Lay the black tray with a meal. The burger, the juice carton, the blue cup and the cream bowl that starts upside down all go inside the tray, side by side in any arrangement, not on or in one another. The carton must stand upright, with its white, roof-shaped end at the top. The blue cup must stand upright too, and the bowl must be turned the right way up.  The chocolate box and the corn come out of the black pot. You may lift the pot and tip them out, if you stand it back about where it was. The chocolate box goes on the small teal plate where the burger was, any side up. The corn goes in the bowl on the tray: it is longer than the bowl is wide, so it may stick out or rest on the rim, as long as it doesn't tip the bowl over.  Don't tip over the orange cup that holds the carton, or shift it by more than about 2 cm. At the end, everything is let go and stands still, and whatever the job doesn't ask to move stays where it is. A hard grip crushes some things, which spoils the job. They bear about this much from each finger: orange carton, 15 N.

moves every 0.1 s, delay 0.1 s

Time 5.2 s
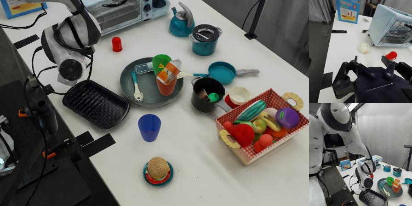C551 R419725500482553583593481532088e398578424

R495513521504507512500
R498509518504506510500
R499507516504506509500
R499505516504506509500
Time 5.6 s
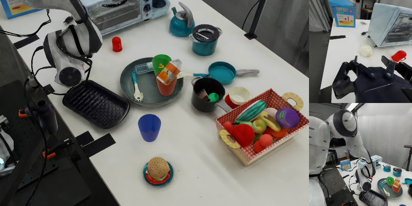C551 R416728506481547586596489527088e402583429

R498505513503506508500
R499505512503505508500
R499505511503505507500
R500504511503505507500
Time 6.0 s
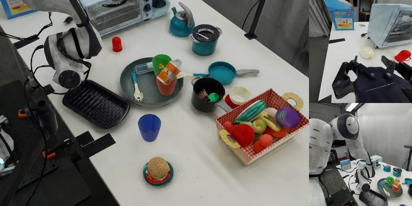C551 R414730509481544588597494524088e404586432

R500505511503505507500
R501503508502504506500
R503502506501503504500
R504501504501503503500
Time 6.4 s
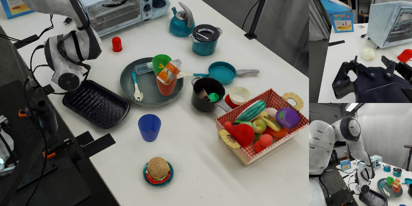C551 R413731510481542589598498522088e406588433

R504499503501502503500
R504499503501502503500
R503499502500502503500
R503499502
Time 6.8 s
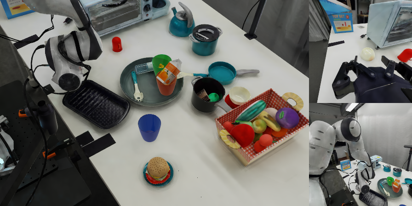C551 R414731511481541589598499521088e406588433

hold
hold
hold
hold
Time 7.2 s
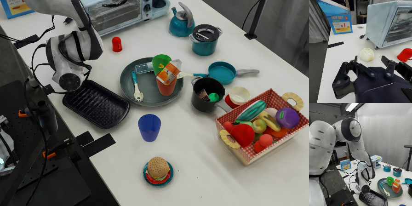C551 R415731511482540590598500520088e407588433

hold
R498509512
R498517523
R497523530
R497523525
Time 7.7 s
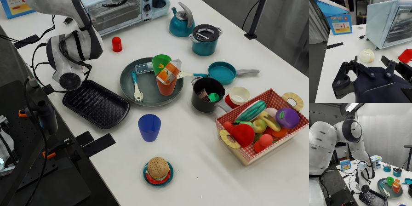C551 R414732516482539590598501519088e407591435

R496522523
R497519520
R498513515
R498511514499499497500
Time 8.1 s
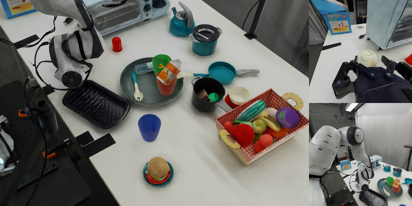C551 R413737522481539590598502519088e409595439

R498510513499499497500
R498510512498500497500
R498509509498499497500
R497509508498499497500
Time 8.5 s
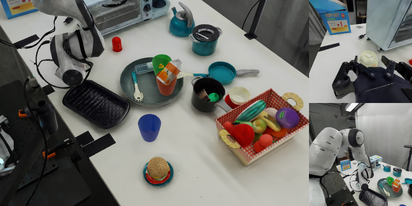C551 R413738526482539590598502519088e409598441

R497508507498499497500
R497508508498499497500
R497508509499499497500
R497508508499499497500
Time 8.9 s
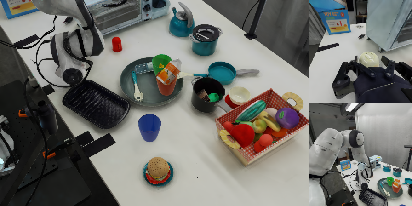C551 R412739528481539590598502519088e409599443

R498508505498499497500
R499507502498499497500
R499505501498499497500
R499504500499500497500
